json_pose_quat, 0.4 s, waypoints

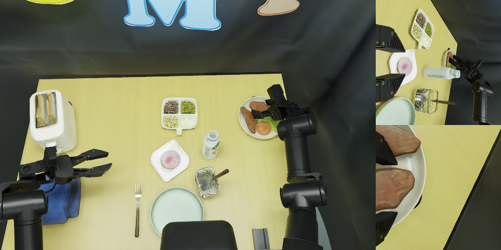R 699 -348 21, 54 31 -78, 56 -83 5, 78. L 394 284 217, 34 -84 -42, -93 -38 0, 37. Camera 47 22 1205, 43 -3 -90, -4 -100 1
{"right": {"position": [0.699, -0.348, 0.021], "rotation": [0.071, -0.901, -0.284, -0.320], "gripper": 0.078}, "left": {"position": [0.394, 0.284, 0.217], "rotation": [0.303, 0.700, -0.470, 0.446], "gripper": 0.037}}

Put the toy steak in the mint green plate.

{"right": {"position": [0.701, -0.346, 0.020], "rotation": [0.075, -0.901, -0.286, -0.318], "gripper": 0.045}, "left": {"rotation": [0.302, 0.699, -0.470, 0.446], "gripper": 0.038}}
